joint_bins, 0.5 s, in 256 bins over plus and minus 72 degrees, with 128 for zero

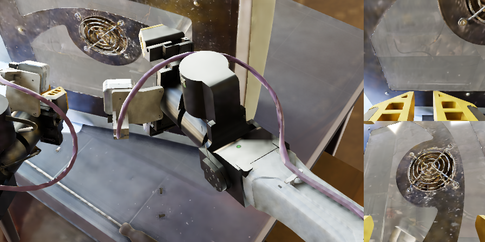R joints 34 66 45 9 0 -79, 329 -8 282, 81 55 -21, 28 -4 96, 93. L joints -10 67 23 32 5 0, 360 156 190, 95 -25 -20, -25 -97 1, 13. Camera -189 -67 833, 61 1 -80, 1 -100 0

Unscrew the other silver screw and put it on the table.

127 140 128 143 119 117 255 128 136 130 141 133 134 34
